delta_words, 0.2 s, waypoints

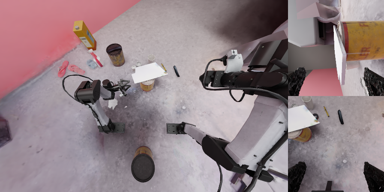R 326 366 201, 2 84 54, 100 -1 -2, 93. L -152 678 319, 93 9 37, -10 100 -1, 93. Camera 907, -2 96 29, 100 2 0

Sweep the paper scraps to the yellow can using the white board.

R right 0 tipaway 0 open 1 L right 23 down 3 away 17 tipnear 1 open 1
